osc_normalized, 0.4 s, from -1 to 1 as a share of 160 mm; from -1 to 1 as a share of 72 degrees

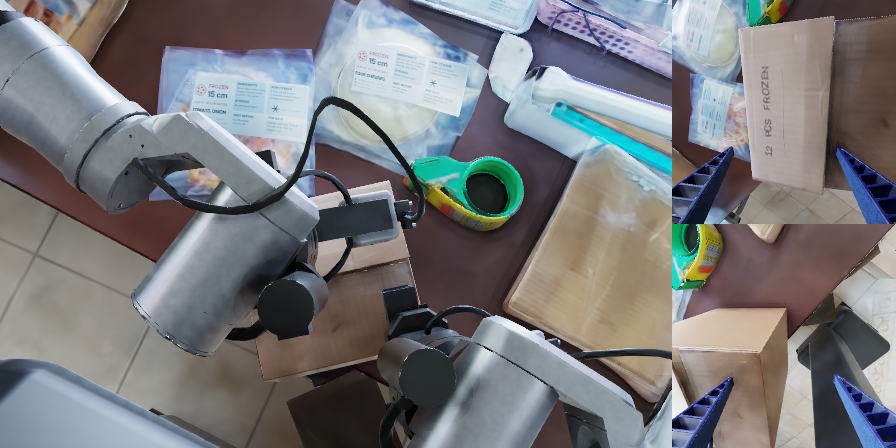R 235 -144 205, 12 9 -99, -78 -61 -15, 103. L 297 13 226, 23 -3 -97, -78 -61 -17, 103. Camera 192 -89 1004, 18 9 -98, 44 -90 0

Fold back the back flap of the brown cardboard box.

[-0.013, -0.015, -0.016, -0.005, 0.003, 0.000, -1.00, 0.050, 0.034, -0.010, 0.000, 0.000, 0.000, -1.00]
